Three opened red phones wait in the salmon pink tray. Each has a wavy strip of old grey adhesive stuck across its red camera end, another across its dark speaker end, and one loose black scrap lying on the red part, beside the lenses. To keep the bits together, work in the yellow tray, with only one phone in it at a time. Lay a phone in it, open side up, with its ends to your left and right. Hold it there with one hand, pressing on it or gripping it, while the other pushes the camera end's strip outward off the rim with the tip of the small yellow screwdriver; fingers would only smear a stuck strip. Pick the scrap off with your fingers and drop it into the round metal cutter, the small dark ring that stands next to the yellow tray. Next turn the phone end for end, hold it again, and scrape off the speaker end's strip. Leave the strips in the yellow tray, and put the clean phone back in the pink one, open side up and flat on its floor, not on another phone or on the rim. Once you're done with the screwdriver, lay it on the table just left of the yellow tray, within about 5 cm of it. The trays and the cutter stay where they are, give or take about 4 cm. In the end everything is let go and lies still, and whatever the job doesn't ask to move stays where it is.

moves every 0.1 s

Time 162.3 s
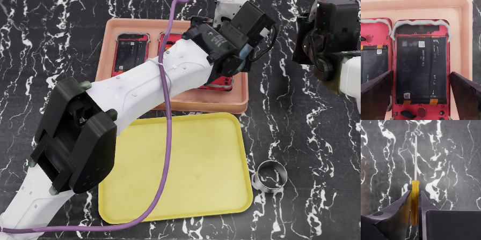C564 R568655378504555584600500495010 L519661366498565576600507497081

R500483503 L509466507506501493490
R500483504 L509466507506501493490
R499488503 L508467507506500493490
R499495501 L506473505505500495490
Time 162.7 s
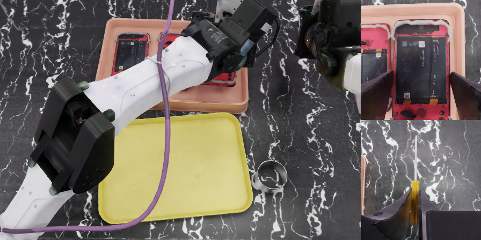C564 R568650379504552585600501495010 L521657367500564577600504497081

R500502500 L503480503504500496490
R500504499 L502487502503500498490
R500504499 L501495501
R499504499 L501502501
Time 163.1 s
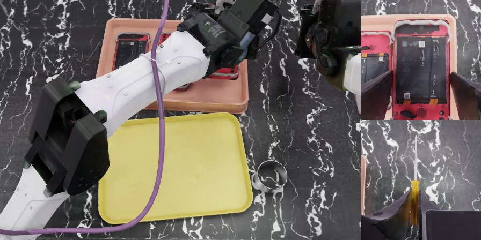C564 R568650379504552585600501495010 L522651368502561579600501497081

R500504499 L501506501
R500504499 L500506500
R500504499 L500507500
R500504500 L500506500
